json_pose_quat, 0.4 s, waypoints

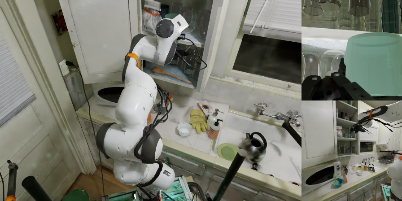R 507 -257 718, 79 -38 -49, 43 90 0, 71. Camera -440 91 1193, 71 -17 -68, -24 -97 0
{"arm": {"position": [0.507, -0.257, 0.718], "rotation": [0.493, 0.192, 0.841, -0.114], "gripper": 0.071}}

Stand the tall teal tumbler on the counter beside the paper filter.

{"arm": {"position": [0.462, -0.259, 0.558], "rotation": [0.451, 0.389, 0.770, -0.229], "gripper": 0.031}}
